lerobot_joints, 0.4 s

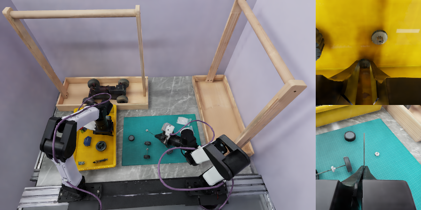R joints 29 87 10 65 -31 -13, 249 -72 85, 48 86 -16, 88 -46 12, 1. L joints -18 108 67 -52 -5 -108, 313 192 17, 1 10 -100, 100 1 1, 19. Camera -156 -49 972, 57 -3 -82, -5 -100 1
{"right_j1.pos": 28.9, "right_j2.pos": 86.9, "right_j3.pos": 10.0, "right_j4.pos": 65.1, "right_j5.pos": -30.9, "right_j6.pos": -12.8, "right_grip.pos": 1, "left_j1.pos": -18.3, "left_j2.pos": 107.7, "left_j3.pos": 67.5, "left_j4.pos": -51.6, "left_j5.pos": -5.2, "left_j6.pos": -108.2, "left_grip.pos": 22}

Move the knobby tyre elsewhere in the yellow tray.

{"right_j1.pos": 28.9, "right_j2.pos": 86.9, "right_j3.pos": 10.0, "right_j4.pos": 65.1, "right_j5.pos": -30.9, "right_j6.pos": -12.8, "right_grip.pos": 0, "left_j1.pos": -17.8, "left_j2.pos": 107.0, "left_j3.pos": 68.7, "left_j4.pos": -53.9, "left_j5.pos": -5.0, "left_j6.pos": -107.7, "left_grip.pos": 15}
